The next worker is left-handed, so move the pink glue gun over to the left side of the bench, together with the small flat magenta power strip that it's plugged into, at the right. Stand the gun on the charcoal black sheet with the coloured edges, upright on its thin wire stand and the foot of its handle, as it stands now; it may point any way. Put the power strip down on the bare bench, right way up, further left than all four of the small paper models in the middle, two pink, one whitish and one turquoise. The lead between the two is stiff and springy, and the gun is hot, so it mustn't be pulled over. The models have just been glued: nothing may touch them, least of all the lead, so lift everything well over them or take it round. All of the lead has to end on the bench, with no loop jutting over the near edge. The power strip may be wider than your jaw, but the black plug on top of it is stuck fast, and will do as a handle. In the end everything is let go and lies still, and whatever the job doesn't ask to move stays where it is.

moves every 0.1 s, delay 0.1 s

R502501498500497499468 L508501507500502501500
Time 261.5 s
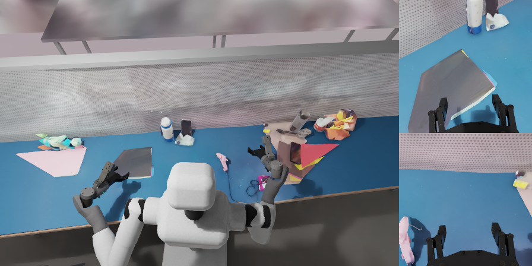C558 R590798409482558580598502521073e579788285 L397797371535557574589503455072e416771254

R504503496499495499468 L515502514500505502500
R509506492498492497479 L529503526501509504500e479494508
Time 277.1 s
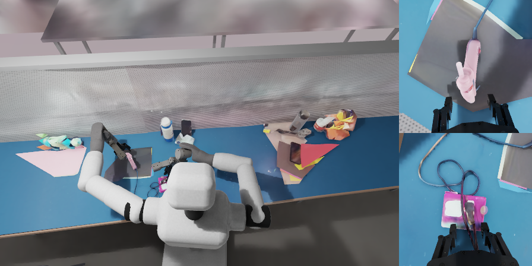C558 R454819369455588482462500593040e559751357 L386820410525597500425519437058e383738334

R504483503 L496485502504500500500e493487492
R501493501 L499495501e497491498
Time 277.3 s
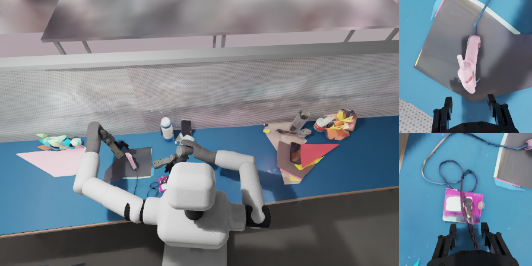C558 R455816370455588482462500593040e561749358 L385816411525597503425522438058e381735332

L498500498
hold
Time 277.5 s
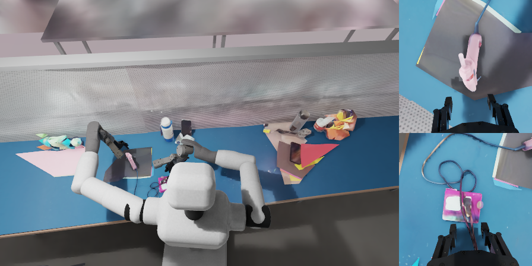C558 R455815369455588482462500593040e561749358 L385816411525597503425521438058e381734332

hold
hold
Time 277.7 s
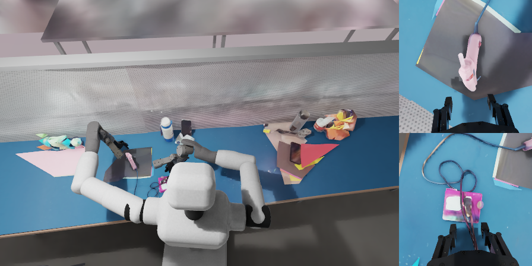C558 R455815369455588482462500593040e561749358 L385816411525597503425521438058e381734332

hold
hold
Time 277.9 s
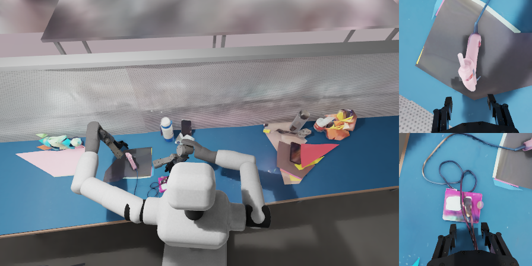C558 R455815369455588482462500593040e561749358 L385816411525597503425521437058e381734331

hold
hold
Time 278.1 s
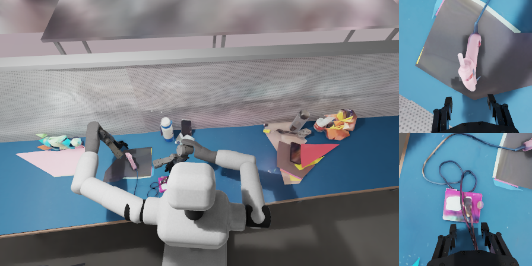C558 R455815369455587482462500593040e561749358 L385816411525597503425521437058e381734331

hold
hold
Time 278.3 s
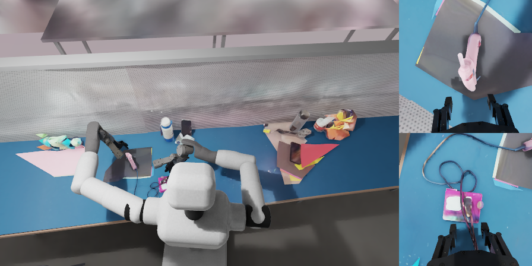C558 R455815369455587482462500593040e561749358 L385816411525597503425521437058e381734331

hold
hold
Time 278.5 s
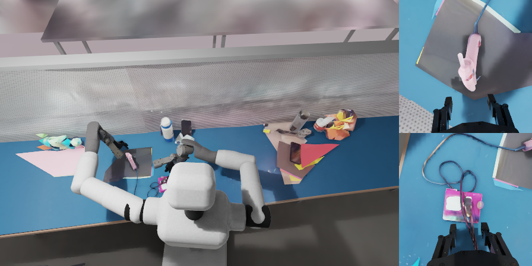C558 R455815369455587482462500593040e561749358 L385816411525597503425521437058e381734331

hold
hold
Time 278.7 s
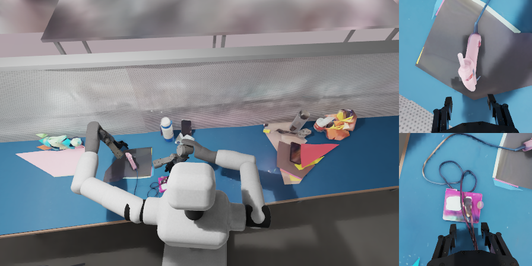C558 R455815369455587482462500593040e561749358 L385816411525597503425521437058e381734331

done
